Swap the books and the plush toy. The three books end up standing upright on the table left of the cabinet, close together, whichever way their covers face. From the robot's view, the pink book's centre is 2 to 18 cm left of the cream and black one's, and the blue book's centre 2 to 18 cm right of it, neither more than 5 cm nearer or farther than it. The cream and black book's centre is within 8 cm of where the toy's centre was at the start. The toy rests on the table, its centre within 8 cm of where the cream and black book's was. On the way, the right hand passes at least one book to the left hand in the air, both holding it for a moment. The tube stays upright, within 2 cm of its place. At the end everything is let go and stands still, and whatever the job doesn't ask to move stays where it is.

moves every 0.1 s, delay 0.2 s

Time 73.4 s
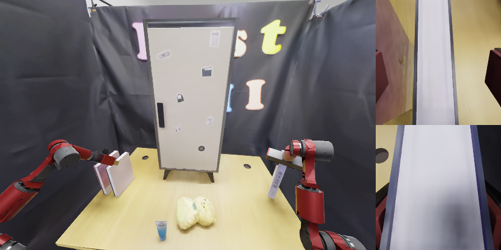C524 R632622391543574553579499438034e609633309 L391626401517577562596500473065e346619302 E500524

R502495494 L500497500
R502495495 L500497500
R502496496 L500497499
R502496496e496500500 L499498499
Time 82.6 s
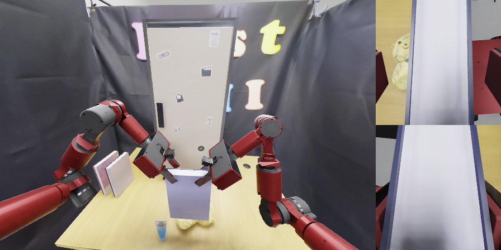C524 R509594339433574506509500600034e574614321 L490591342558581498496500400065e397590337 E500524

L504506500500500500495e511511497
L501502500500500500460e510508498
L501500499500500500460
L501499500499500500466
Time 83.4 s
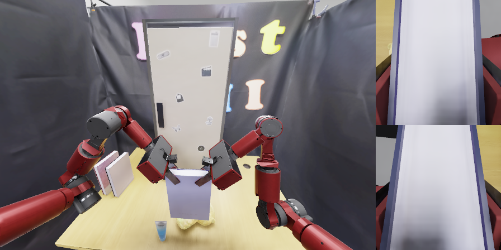C524 R509594339433574506508499600034e572614320 L491594340557582497495500400035e400593336 E500524

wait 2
R500500500500501500518
R500500500500501500518
R500500500500499500510
hold
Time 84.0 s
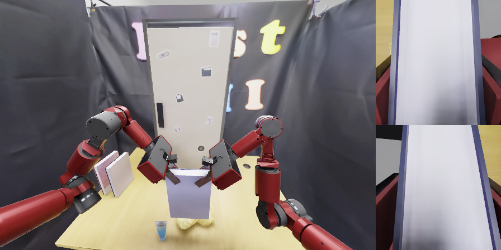C524 R508594339433574507510500600047e572614320 L491595341557582497496499400034e400593336 E500524

hold
hold
R505497500500500500539 L495497500
R509494500500500500539 L490494500
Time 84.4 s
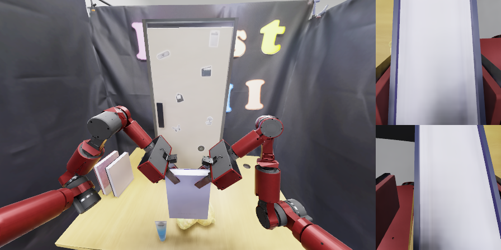C524 R508594339433574506509500600052e571614320 L491595341557582497497499400034e399593336 E500524

R510493500500500500515e495496500 L490493500
R511493500e495496500 L489493501
R510493499 L489493500e502502499
R511494500 L489493500e504503499
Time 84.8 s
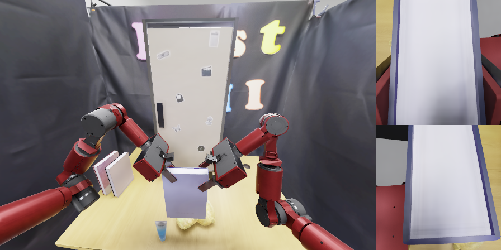C524 R512591339433574506509500600091e571613321 L487592341557582497496499400034e398593336 E500524

R511494500 L490493500
R511493500 L490493500
R506496500 L494496500
hold
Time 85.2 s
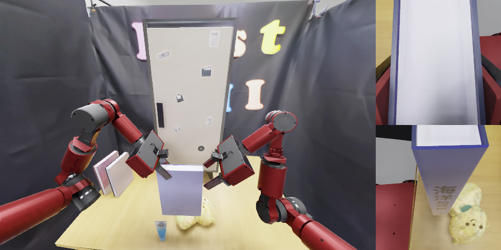C524 R517588339433574506509500600091e572611322 L483589341557582497496499400034e397592336 E500524

hold
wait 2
L493505511499494500490e491502499
L474517539498477501490e469509494
L446529568498460501490e445514487
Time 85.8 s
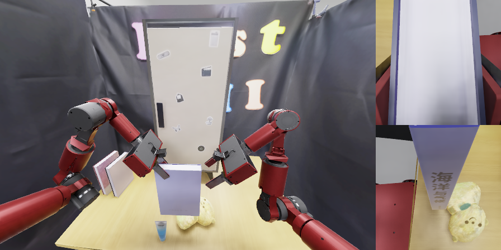C524 R517588339433574506509500600091e572610323 L482589342557582498498499400034e394593335 E500524

L421535581500451501490e429515479
L409533575502452501490e429511474
L414525558504460501490e439506474
L442515533503475501490e461502482
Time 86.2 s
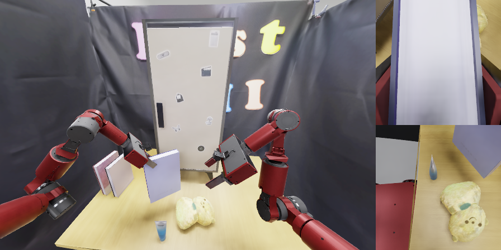C524 R517588339433574506509500600091e572610323 L452603374546582534562498422034e371597329 E500524

L477506511501491501490e485501492
L496501502
hold
hold
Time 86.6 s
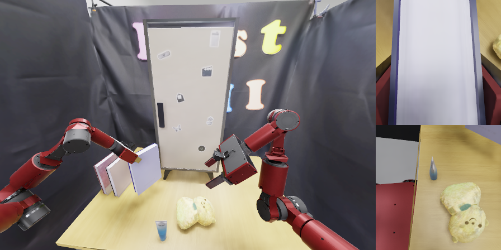C524 R517588339433574506509500600091e572610323 L437607383535582546578501438034e357599323 E500524

hold
L485505511501492499490e491502494
L451517535503476497490e474505483
L424524547505466497490e463505474
L435520534504473498490e471503479
L471509513502489500490e487501491
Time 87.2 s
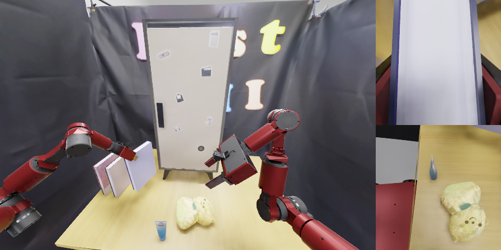C524 R517588339433574506509500600091e572610323 L424611393526579556591500458034e353600320 E500524

L495501502
hold
hold
hold
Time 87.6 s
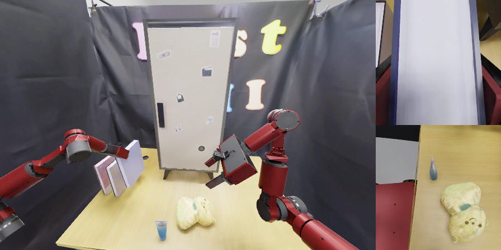C524 R517588339433574506509500600091e573611322 L411615399516577562597500474034e346600315 E500524

hold
R497504503e502502499
R489517511500497499500e507509497
R480535521500493497500e514516495
R476556529499493495500e520521493
R478576535499493494500e524525490
R485592536500494493500e525527488
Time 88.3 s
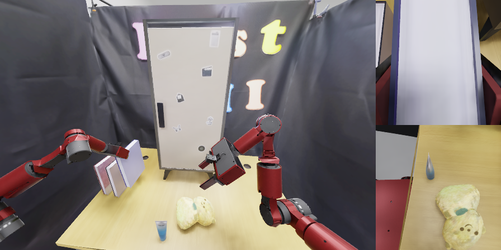C524 R510602347435576501500499600091e578617320 L411615399516577562597500474034e346600315 E500524

R495600533500496492500e525525487
R504597527500497492500e524521488
R510581519500498493500e519516490
R510550510500499496500e511510493
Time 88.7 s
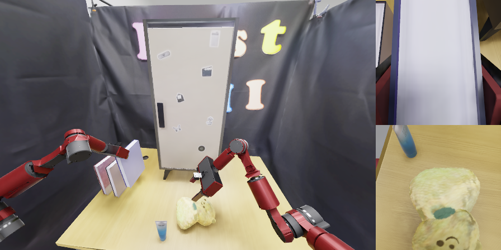C524 R506643362444583496492499600091e587626316 L411615399516577562597500474034e346600315 E500524

R505519504e504504497
R500503500
R500500500
hold
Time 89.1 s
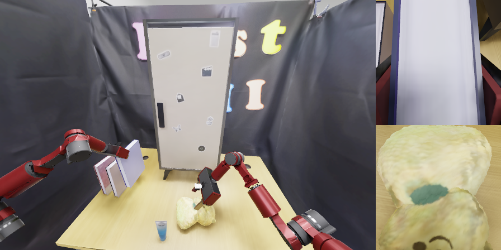C524 R509656364447585495491500600091e591630313 L411615399516577562597500474034e346600315 E500524

hold
R498503499 L500505500
R497507499500499500500 L500511500498500500490
R496509499 L500513499
R496509499500498500500 L500512499498500501490
R496508499 L500512500
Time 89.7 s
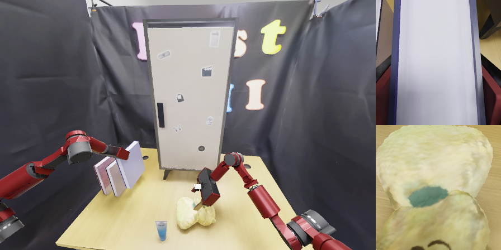C524 R508658364447585495490500600091e591631313 L411618399516578560597500475034e346601314 E500524

R496508499e491504495 L500511500498501500490
R496508498500498500500e490504494 L500512499
R496508498 L500512499498500501490
R496508499500499500500 L500512500
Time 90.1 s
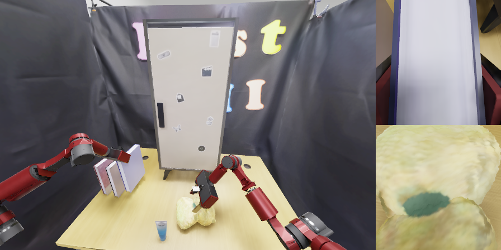C524 R506662364447585494488499599091e589632312 L411623399516580558597500474034e346603314 E500524

R496508499500498500500 L500512500499500500490
R495508499 L500512500498500500490
R495508499 L500512499
R496508499500499500500 L500512499
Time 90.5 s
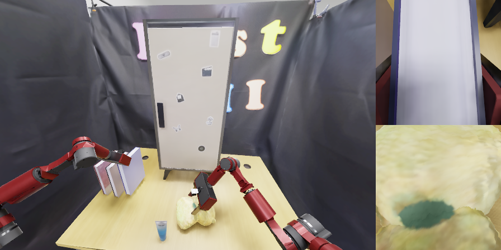C524 R505665363447585493486499599091e587633311 L411628399515581557597500474034e346605313 E500524

R496508499 L499513500
R495508499e490502495 L500511500
R495508499e489502495 L500509500
R497504499500499500460 L500504500500500500519
